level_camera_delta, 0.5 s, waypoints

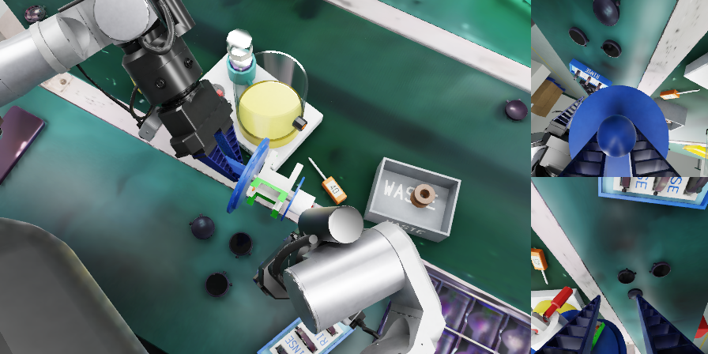R 18 751 127, -19 96 19, -70 1 -71, 47. L -46 725 250, 46 68 -57, 40 42 82, 22. Camera 869, 0 95 32, 100 0 0

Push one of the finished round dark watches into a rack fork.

R428546474492451483515 L495495539543566507478
